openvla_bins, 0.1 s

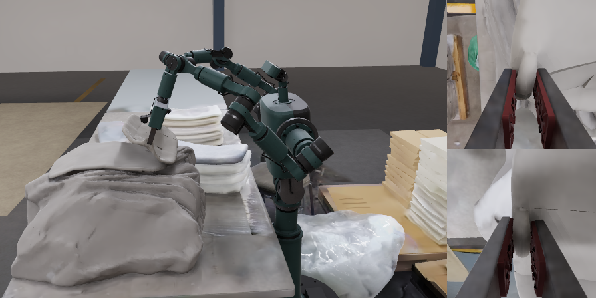R -307 -122 1921, -33 90 29, 8 33 -94, 9. L -253 -32 1499, -32 90 31, -7 -35 94, 10. Camera 971, 0 -94 -34

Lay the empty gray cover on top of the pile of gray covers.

124 130 129 128 128 128 0 124 130 129 128 128 128 1
